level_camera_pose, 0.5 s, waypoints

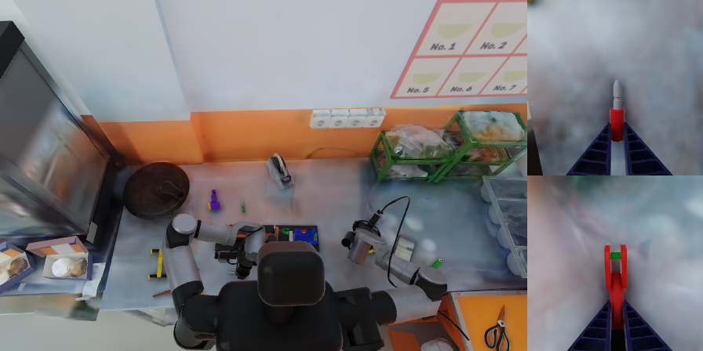R 498 1294 525, 45 66 60, 80 0 -60, 14. L -93 1293 319, -31 94 -14, 8 18 98, 14. Camera 1320, 1 85 53, 100 -1 0
R624824381545566560580500440014 L477823330469594486508518598014

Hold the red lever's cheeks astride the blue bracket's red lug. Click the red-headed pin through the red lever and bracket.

R608809382518572568598489486000 L496808339489599512544494590000
